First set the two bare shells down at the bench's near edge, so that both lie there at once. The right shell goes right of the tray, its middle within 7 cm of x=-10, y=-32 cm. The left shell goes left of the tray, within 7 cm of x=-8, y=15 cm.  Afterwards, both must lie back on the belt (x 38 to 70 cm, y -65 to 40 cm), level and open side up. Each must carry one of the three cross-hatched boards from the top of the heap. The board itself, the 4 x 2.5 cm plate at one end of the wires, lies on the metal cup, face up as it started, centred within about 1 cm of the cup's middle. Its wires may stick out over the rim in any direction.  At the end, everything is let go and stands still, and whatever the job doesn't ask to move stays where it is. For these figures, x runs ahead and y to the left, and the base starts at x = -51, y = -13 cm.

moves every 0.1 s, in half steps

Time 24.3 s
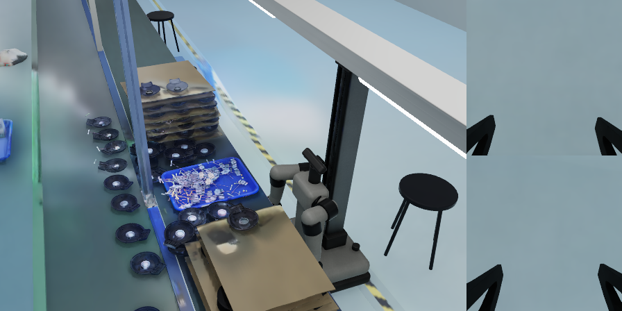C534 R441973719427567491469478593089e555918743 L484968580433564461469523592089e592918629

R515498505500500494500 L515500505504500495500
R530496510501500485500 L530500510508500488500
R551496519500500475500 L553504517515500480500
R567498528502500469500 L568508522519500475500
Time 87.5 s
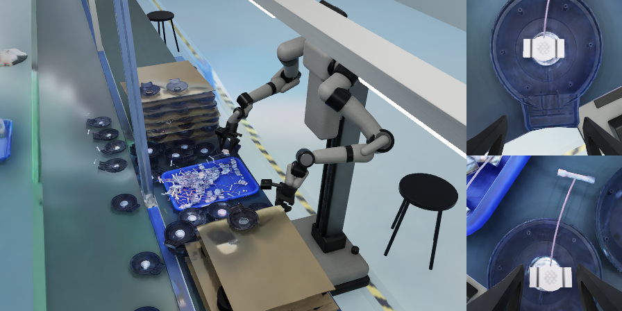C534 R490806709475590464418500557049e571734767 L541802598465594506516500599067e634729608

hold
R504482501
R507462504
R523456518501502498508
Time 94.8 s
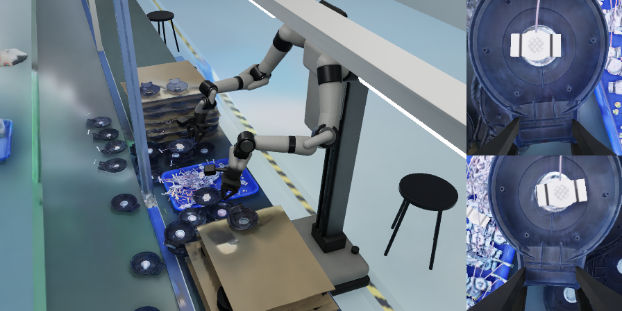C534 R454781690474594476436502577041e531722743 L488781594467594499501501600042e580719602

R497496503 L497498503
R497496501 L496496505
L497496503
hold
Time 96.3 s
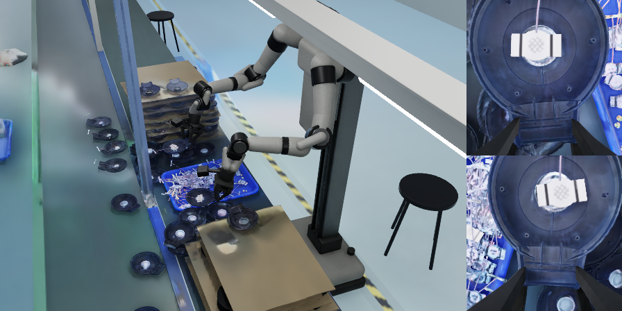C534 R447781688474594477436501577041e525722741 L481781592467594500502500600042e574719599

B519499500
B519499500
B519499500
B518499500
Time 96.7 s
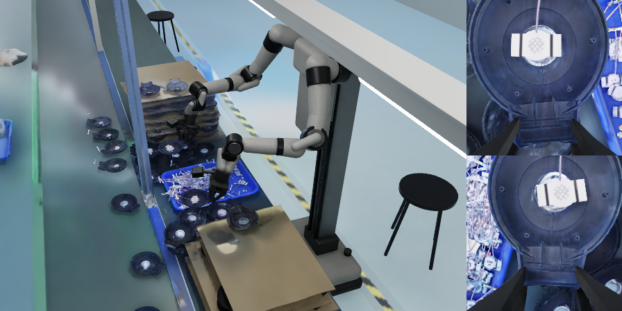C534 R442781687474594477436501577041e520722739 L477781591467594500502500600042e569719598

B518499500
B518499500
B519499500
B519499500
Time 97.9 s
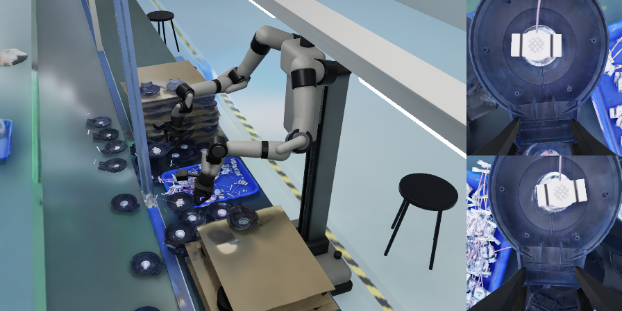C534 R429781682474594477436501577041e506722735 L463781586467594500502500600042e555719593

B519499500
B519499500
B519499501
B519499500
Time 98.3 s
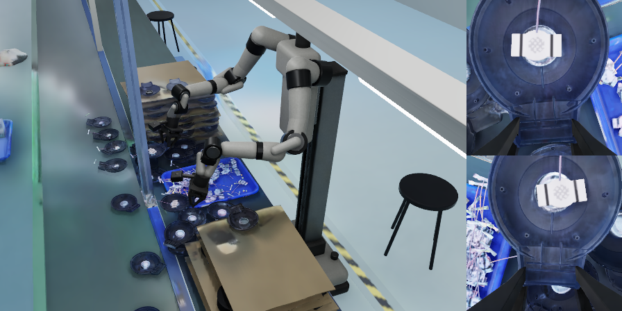C534 R424781681474594477436501577041e501722733 L458781585467594500502500600042e550719592

B519499500
B519499500
B519499500
B519499500
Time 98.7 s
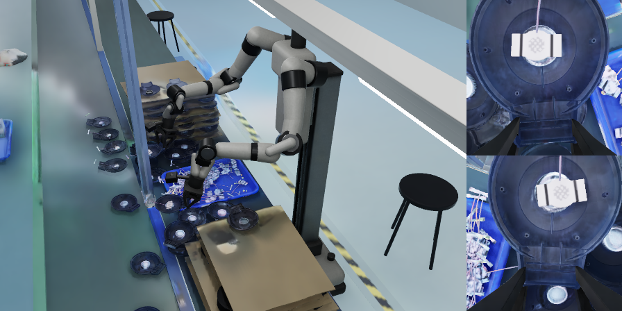C534 R419781679474594477436501577041e497722732 L453781583467594500502500600042e546719590

B519499500
B519499500
B519499500
B519499500
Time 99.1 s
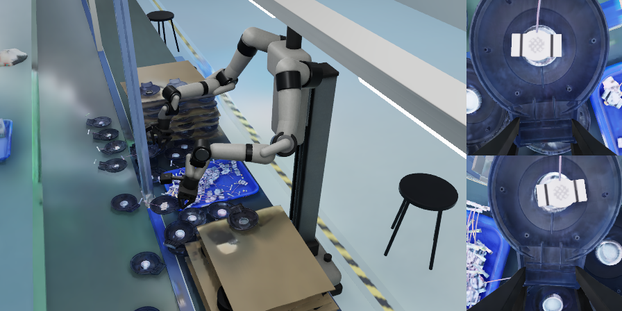C534 R414781678474594477436501577041e492722730 L449781581467594500502500600042e541719589

B518499500
B518499500
B518499500
B519499500
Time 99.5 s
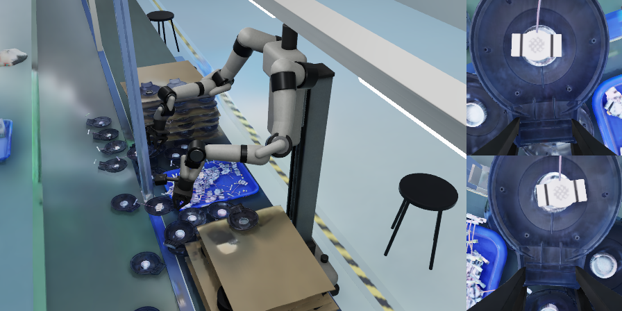C534 R410781676474594477436501577041e488722729 L444781580467594500502500600042e536719587

B519499500
B519498500
B519498500
B519499500
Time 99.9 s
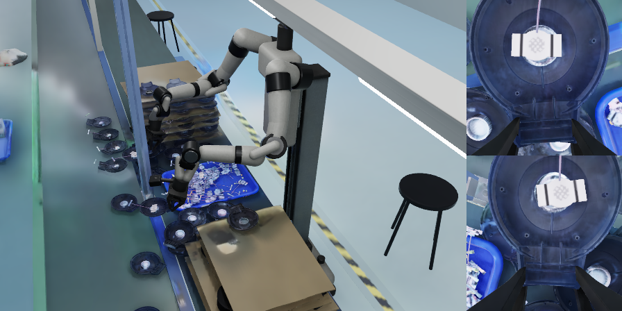C534 R405781675474594477436501577041e483722727 L440781579467594500502500600042e532719586

B519499500
B519499500
B519499500
B519499500
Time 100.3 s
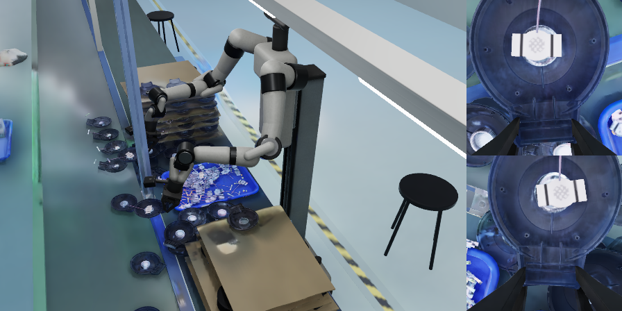C534 R401781673474594477436501577041e478722726 L435781577467594500502500600042e527719584

B519499500
B519499500
B519499500
B519499500
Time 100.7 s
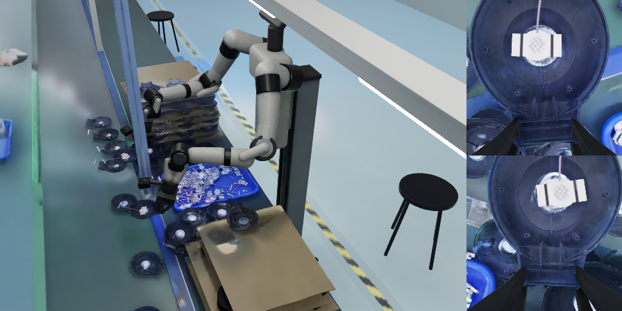C534 R396781672474594477436501577041e473722724 L430781575467594500502500600042e522719583

B519499500
B519499500
B519499500
B519499500
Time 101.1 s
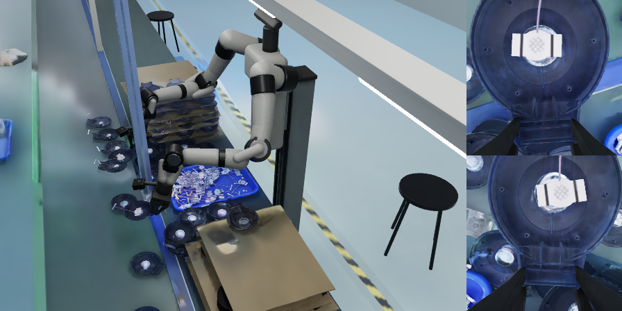C534 R391781670474594477436501577041e469722723 L425781574467594500502500600042e518719581

B519499500
B519499500
B519499500
B519499500
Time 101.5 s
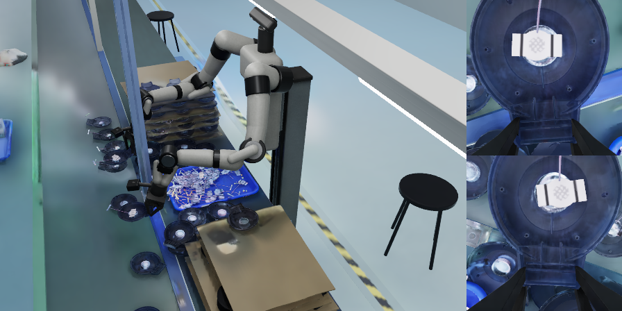C534 R387781669474594477436501577041e464722721 L421781572467594500502500600042e513719580

B519499500
B519499500
B519499500
B518499500
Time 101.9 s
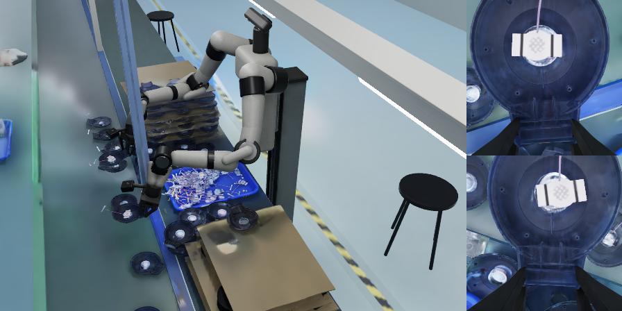C534 R382781667474594477436501577041e459722720 L416781571467594500502500600042e508719578

B518499500
B518499500
B519499500
B514499500
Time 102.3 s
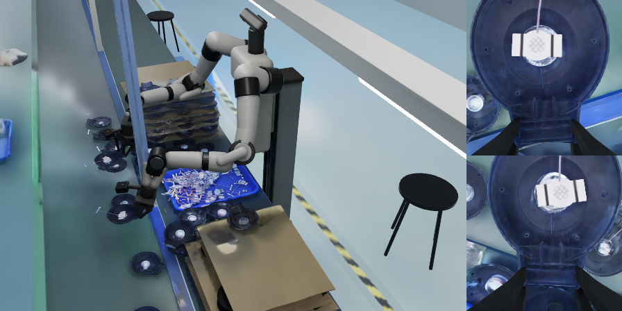C534 R377781666474594477436501577041e455722718 L412781569467594500502500600042e504719577

B509499500
hold
hold
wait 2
R507512485501504498490 L496514511502498501490
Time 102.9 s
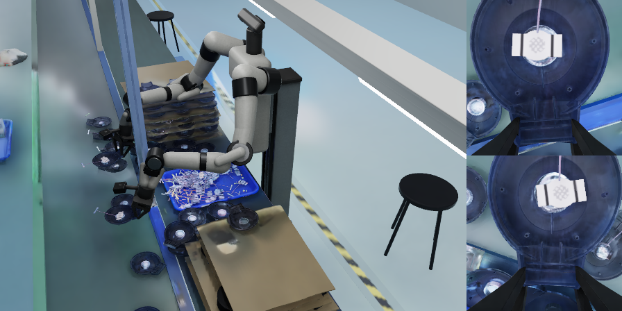C534 R376781665473594478437501577041e454722717 L410781569467594500502500600042e502719577

R512526470501508498490 L493530523501496503490
R513548460498508499490 L488548523
R512566464499508497490 L494564519
R506566475501506498490 L493558515501498498490
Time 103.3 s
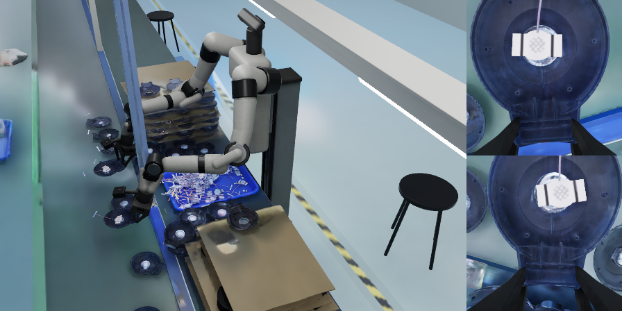C534 R378791660473594480441501581041e455726710 L407790573465594500500500600042e500722581

R501562479 L491556510
R494564485 L490562505
R496546492 L496542501
R499528491 L495530503
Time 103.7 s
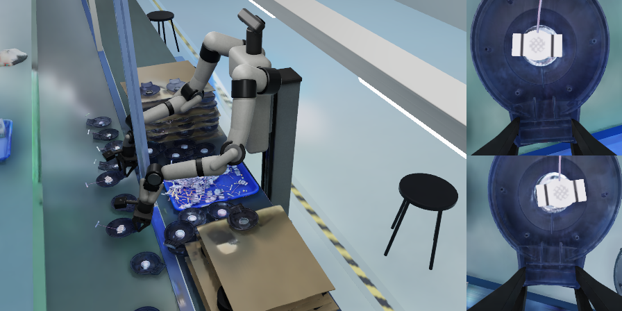C534 R378803659474595481442500581041e455726705 L407801573466594500499499600042e497723584

R492522485 L491530501
R498524487 L499536502
R503522490 L501530504
R502512488 L497518503
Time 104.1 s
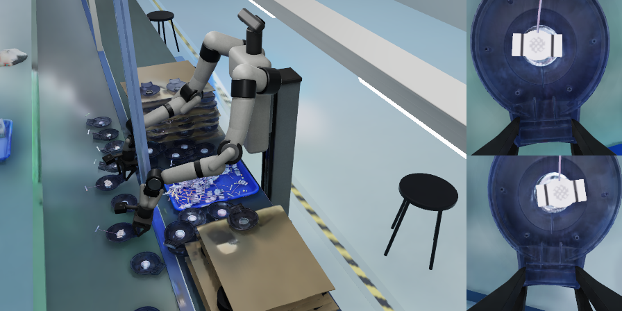C534 R377808659473594481442500581041e454726703 L406808573466594500499499600042e495723586

R501508490 L496510501
R499504489 L496508501
R499506491 L498506499
R499506491 L499506502
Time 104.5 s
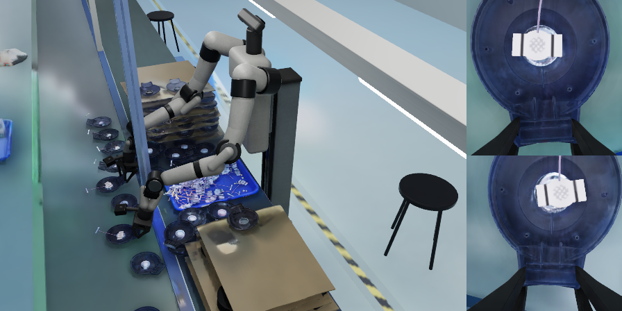C534 R377810659473594481442500581041e454726702 L406810574466594500499499600042e493723587

R497504491 L498506499
R497500491497500501522 L500504500500500500521
R499498491497500501522 L498500499500500500521
R500498494498500499520 L498498499499500502519
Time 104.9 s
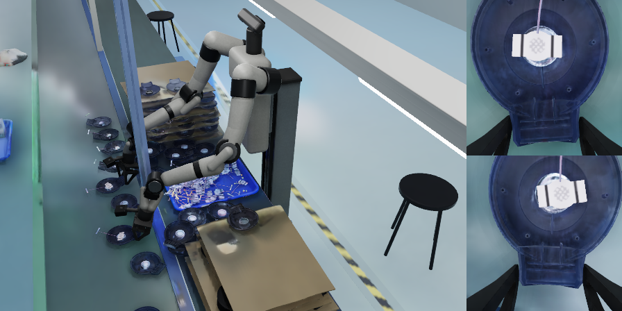C534 R377810658473594481441500581059e454725701 L406811574466594501499499600060e493723588

R500498494
R500498494
R499498496 L503502497
L503502499
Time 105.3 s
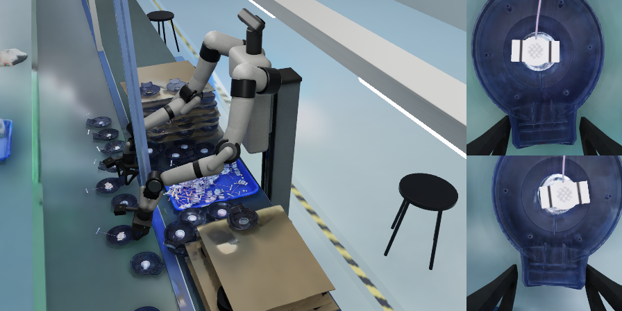C534 R377811657473594481441500581060e454725701 L405810574465594501499499600061e493723587

R501484498 L503484499
R501468498 L503470499
R502446501 L507450498
R507440517 L511436499
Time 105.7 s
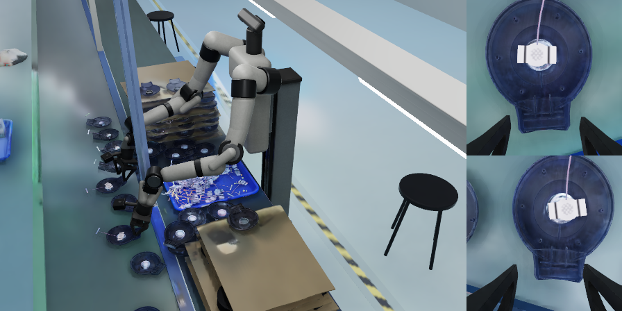C534 R376801655472594478441502580060e454726704 L405802574464593500500499600061e496723585

R514436521 L517430499
R521436520 L521430499
R515466520 L518462497
R505494518 L509492497
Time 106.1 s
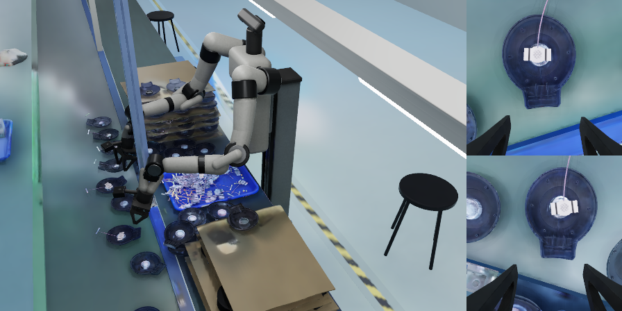C534 R378790655472593478440501580060e456727708 L407790575464593500500500600061e500723581

R507510517 L509506499
R506508515 L509504499
R504506512 L506504500
R504506512 L506504500
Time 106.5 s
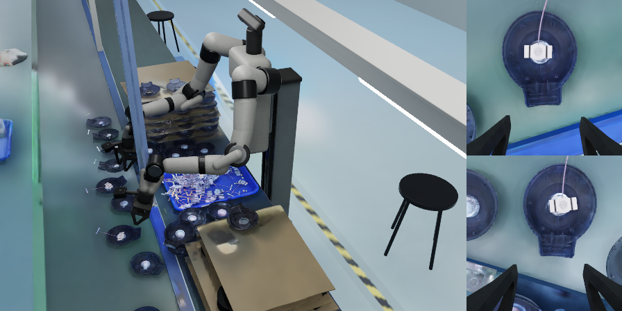C534 R379791656472594478440501580060e456727708 L407791575464593500500500600061e501723581

R505504510
R502502507
hold
hold
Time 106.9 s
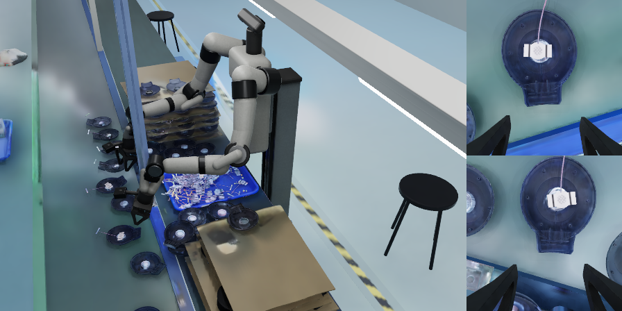C534 R380792657473594479441501581060e456727709 L408791575464593500500500600061e501723581

hold
hold
hold
hold
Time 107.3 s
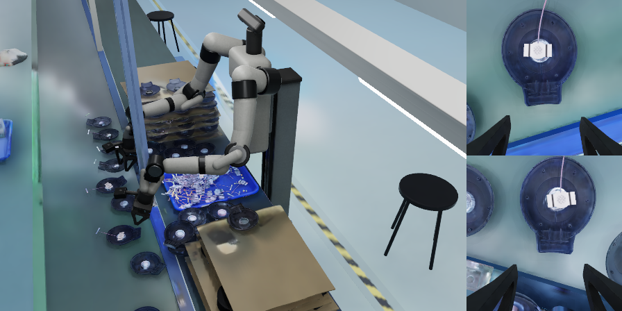C534 R379792657473594479441501581060e456727709 L408791575464593500500500600061e501723581

hold
hold
hold
hold
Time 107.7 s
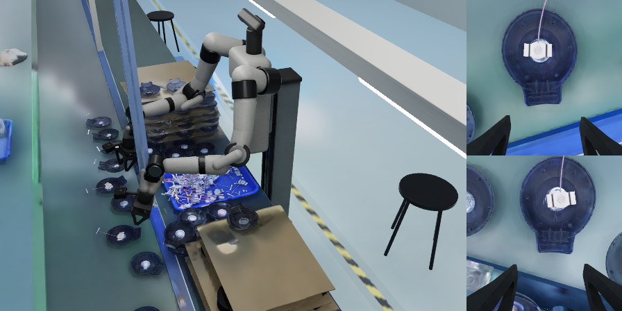C534 R379792657473594479441501581060e456727709 L408791575465593500499500600061e501723581

hold
hold
hold
hold
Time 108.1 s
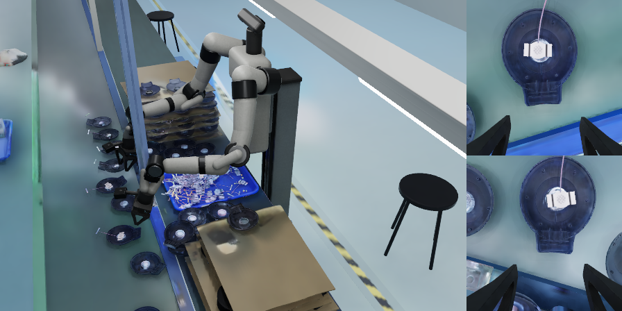C534 R379792657473594479441501581060e456727709 L408791575465593500499500600061e501723581

done
